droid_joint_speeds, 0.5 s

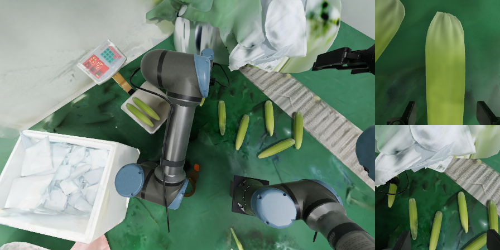R joints -72 -55 -110 -78 84 16, 377 -300 672, 48 2 -88, 1 -100 -2, 88. L joints -96 -149 -83 -39 91 -3, 684 46 54, 0 0 -100, -6 -100 0, 72. Camera 77 4 1003, 28 12 -95, 16 -98 -8

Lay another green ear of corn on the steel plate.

[0.00, 0.00, 0.00, 0.00, 0.00, 0.00, 0.00, 0.00, -0.09, 0.03, 0.06, 0.00, 0.00, 0.18]
